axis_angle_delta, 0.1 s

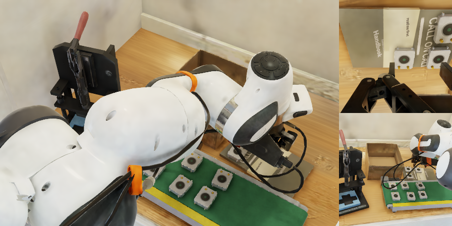R 820 -178 76, 31 1 -95, 3 100 2, 67. Camera 149 -369 899, 54 40 -74, 59 -81 0

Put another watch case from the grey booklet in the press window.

position: 1.6 -1.5 -3.8; rotation: -0.43 0.03 -0.90 2.4; gripper: 6.8
